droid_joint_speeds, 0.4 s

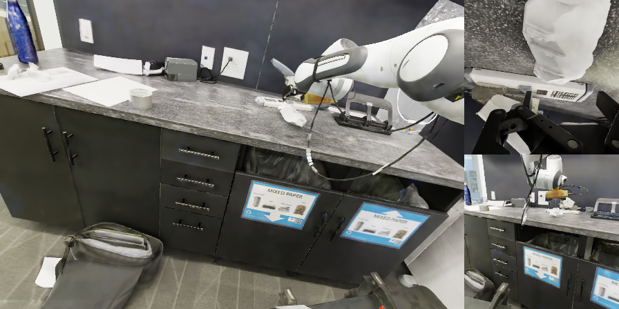R joints -17 62 14 -57 -8 159 -18, 927 -128 85, 66 1 -75, -12 99 -10, 88. Camera 26 377 372, 80 -26 -54, -18 -97 18

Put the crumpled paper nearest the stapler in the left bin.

[0.05, 0.30, -0.02, 0.30, -0.01, -0.01, -0.01, 0.00]
